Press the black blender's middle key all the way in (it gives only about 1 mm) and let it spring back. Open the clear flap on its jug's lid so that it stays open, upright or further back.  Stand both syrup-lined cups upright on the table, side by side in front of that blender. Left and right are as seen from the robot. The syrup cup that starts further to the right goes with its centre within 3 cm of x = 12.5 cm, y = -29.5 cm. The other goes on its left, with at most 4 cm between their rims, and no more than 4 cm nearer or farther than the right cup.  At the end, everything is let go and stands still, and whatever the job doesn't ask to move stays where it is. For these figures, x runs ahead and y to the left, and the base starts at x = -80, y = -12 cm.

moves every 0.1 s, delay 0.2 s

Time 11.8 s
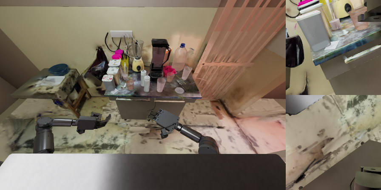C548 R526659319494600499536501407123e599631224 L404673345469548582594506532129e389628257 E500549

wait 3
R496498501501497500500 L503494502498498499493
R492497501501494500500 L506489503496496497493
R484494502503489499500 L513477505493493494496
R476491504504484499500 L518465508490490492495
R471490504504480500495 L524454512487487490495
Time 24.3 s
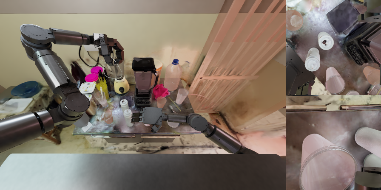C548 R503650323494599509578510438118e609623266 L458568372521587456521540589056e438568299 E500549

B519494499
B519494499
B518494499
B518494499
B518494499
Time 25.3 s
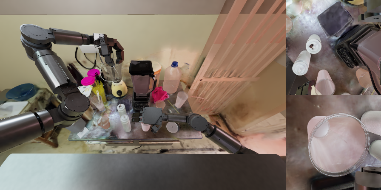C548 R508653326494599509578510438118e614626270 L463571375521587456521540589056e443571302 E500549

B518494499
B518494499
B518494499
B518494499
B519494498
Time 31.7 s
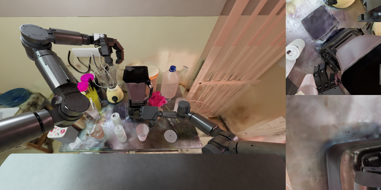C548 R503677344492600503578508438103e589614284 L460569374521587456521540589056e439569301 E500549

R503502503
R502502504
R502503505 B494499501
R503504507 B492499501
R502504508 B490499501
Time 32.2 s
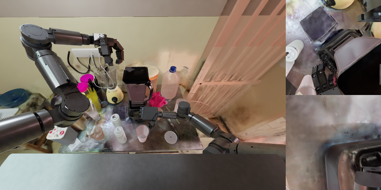C549 R503676338492600502579507438102e591615279 L460569371521587456521540589056e440569298 E500549

R502504509 B488499501
R502505511 B487499501
R501505512 B485498501
R501505513 B484498501
R500506514 B483498500
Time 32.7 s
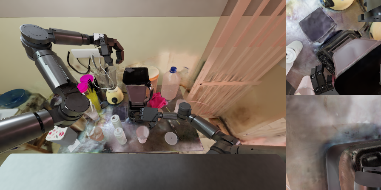C549 R504680335493600501578506438102e593621275 L461572370521587456522540589056e440572298 E500549

R500506515 B482498500
R500506516 B480498500
R499506518 B479498500
R498506519 B478498500
R497506520 B476498500
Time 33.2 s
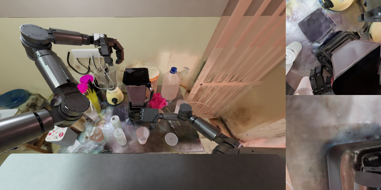C548 R508677333494600501578505438103e598619273 L464569370521587456521540589056e443569297 E500549

R496506523 B474498499
R495506525e473473531 B472498499
R493507527501499503500e469472534 B470498499
R490506529500499504500e465469537 B468498499
R487506532500499506500e460467540 B466498498
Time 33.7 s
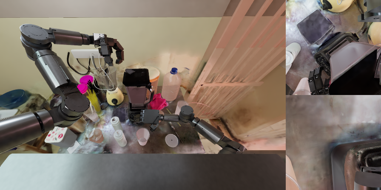C548 R510676331498600503578503437105e602622270 L464569370521587456521540589056e443569297 E500549

R484507534500498508500e456466542 B464497498
R481507536500498509500e450465543 B463497498
R476508537499498512500e445465545 B462497497
R473510538499498515500e442464545 B461497497
R470511539499498518500e441464545 B461497497
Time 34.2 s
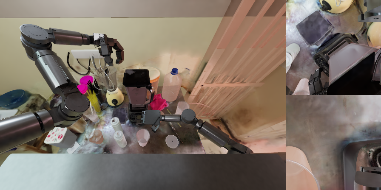C548 R518673331510599505579495439108e611621272 L467567371522587456520540589056e447567298 E500549

R467513539498500521500e443464545 B461497496
R500500500500500500500 B500500500
R500500500500500500500
R502497500
R502497498
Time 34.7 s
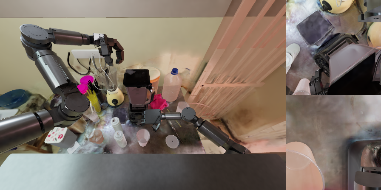C548 R520673332512599506581494441108e610621272 L467567370522587456520540589056e448567298 E500549

hold
hold
hold
hold
hold
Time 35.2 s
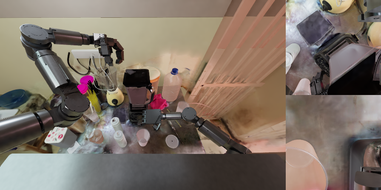C548 R520672332512599506581494441106e611621272 L467567371522587456520540589056e448567298 E500549

R498496497
R495492494
R507486493
R518481493
R528485501502505500506
R535488508503509500506 Le495506501
R537496515504513500500 Le494507502
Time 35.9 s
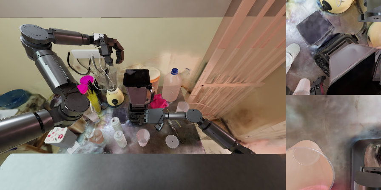C548 R527665330512599507578495438108e616622267 L467567371522587456520540589056e447568298 E500549

R535501521505517500500
R526502523505518500500 L504502502
R519504523505517500500 L508504504
R510504524505516501500 L514507509
R503504525505516501500 L519510513
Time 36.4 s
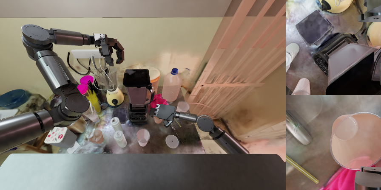C548 R543665342515598512557501418110e618626256 L468568372522587456520540589056e447569298 E500549

R500503524504515501500 L520511513
R500504523504514500500 L520510513
R499503517503511500500 L515507510e496506500
R499501511502507501500 L509505507e494507501
R499500505501503501500 L504503503
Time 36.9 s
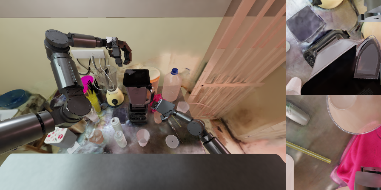C548 R544667354518597515533509406110e604628249 L479573378521587456520541589056e448569297 E500549

hold
hold
hold
L495502504
L490505508
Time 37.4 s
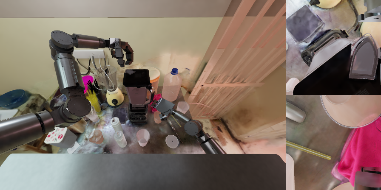C548 R544667356517597516530510405110e600628248 L479574379522587456520540589056e446570297 E500549

L481509516
L473513522
L476519518
L483523513
L493521506
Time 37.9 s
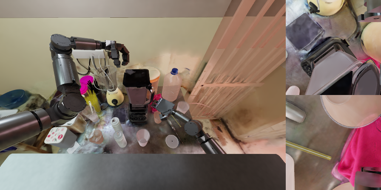C548 R544667356517597516530510405110e600628248 L469580387522587456520540590056e441571300 E500549

L499520500
L503515497
L505510496
L505505495
L506501495
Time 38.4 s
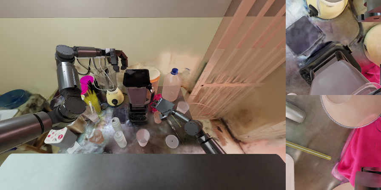C548 R544667356517597516530510405110e600628248 L468590388522587456520541589056e439576300 E500549

L505501496
L503500497
L502497498
L501495498
L501492498
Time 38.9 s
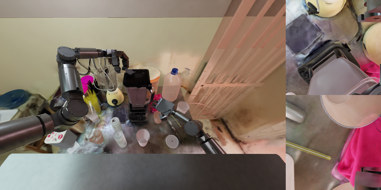C548 R544667356517597516530510405110e600628248 L470589386522587457519540590056e441577298 E500549

L501491499
L503488498
L504486496
L505485495
L506485494
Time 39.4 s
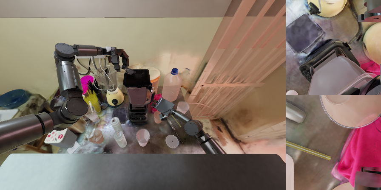C548 R544667356517597516530510405110e600628248 L471584385522587456519540590056e442574299 E500549

L509485492
L511486490
L512489489
L513491488
L514495487
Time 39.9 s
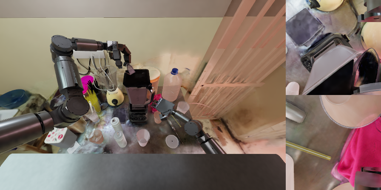C548 R544667356517597516530510405110e600628248 L476577381522587456520540589056e446572297 E500549

L514498486
L515500486
L515502487
L511502490e500513495
L509503492e495513497
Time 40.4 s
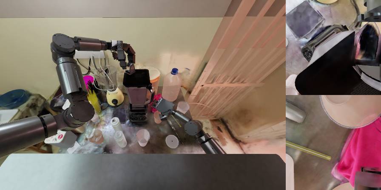C548 R544667356517597516530510405110e600628248 L484575374522587456520540590056e451573293 E500549

L504502496
hold
hold
hold
L495497502
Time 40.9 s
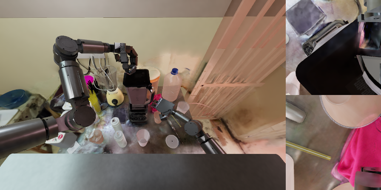C548 R544667356517597516530510405110e600628248 L486576372522587456520540589056e450576293 E500549

L489494505
L475490502
L463487497
L456492481
L452498466501500500500
L458512457502501499511
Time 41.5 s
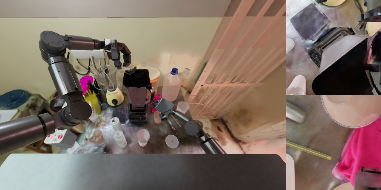C548 R544667356517597516530510405110e600628248 L471571369522587456520540590056e445578295 E500549

L465523453503502499511
L471530451503502499518
L475532452503502499514
R499504499 L475534451503502499518
R498508498499499500500 L475534451504502499514
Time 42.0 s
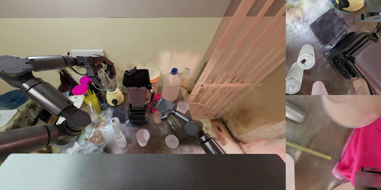C548 R544667356517597516530510405110e601628248 L452582344523589461523534591077e439593291 E500549

R498513497 L475534451504502499518
R498516497 L475533450503502499514e474539475
R499516499 L478529456503502499516e471537474
R500515500 L479526463503502500511
R500512499 L486518474502501500508
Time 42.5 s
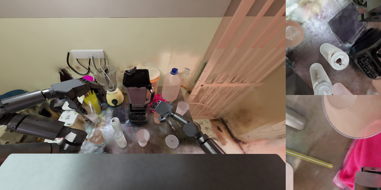C548 R543674354517597515531509405110e603628249 L439600318524591467527527593108e431611279 E500549

R500509500 L492510484502501501505e467526465
R500504500 L497505492
R501501500 L499502498
hold
hold
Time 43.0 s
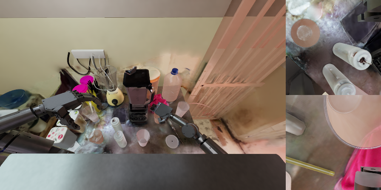C548 R543678354517597515531509405110e606628251 L435605310523592468528525593115e419622266 E500549

hold
hold
R500500500500499500477
R500501499500499500476
R500501499500499500492
R500500500500499500485
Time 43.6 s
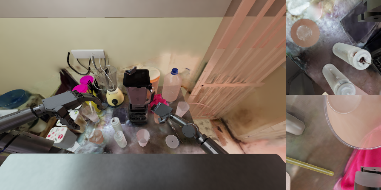C548 R543678354517597515531509406085e607628251 L435605310523592468528525593115e419622266 E500549

hold
hold
R500495498
R500490496
R500488495
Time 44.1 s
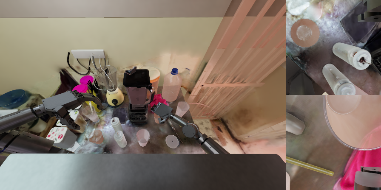C548 R543677354517597515532509406079e607628251 L435605310523592468528525593115e419622266 E500549

R500487495
R501492497
R500498499
hold
hold
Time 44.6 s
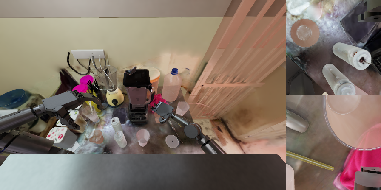C548 R543673352517597515532509406079e604628246 L435605310523592468528525593115e419622266 E500549

hold
R501495494
R501492488
R502485477
R502477468
R500467471500501500500
R497459477
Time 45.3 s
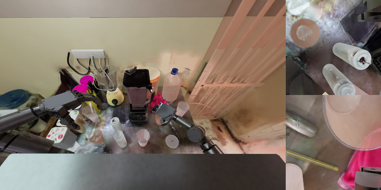C548 R545666343517597516532509406079e599628238 L435605310523592468528525593115e419622266 E500549

R495455482
R493452485
R495455485
R495457486
R497470491e492498502
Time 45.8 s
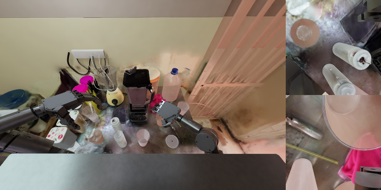C548 R542642332517597515532509406079e585625227 L435605310523592468528525593115e419622266 E500549

R498482495e504502504
R499491498
R500498499
hold
hold
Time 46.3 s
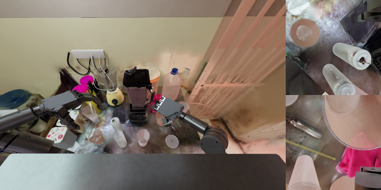C548 R541633329517597515531509405080e580624227 L435605310523592468528525593115e418622266 E500549

hold
B498505500
B496509500
B494514500
B493517500
B492518500
B492518500
B492518500
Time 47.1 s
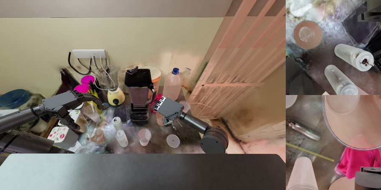C549 R532638327517597515530509405080e570629225 L426610309523592468529525592115e409627265 E500549

B492518500
B492518500
B492518500
B492518500
B492518500
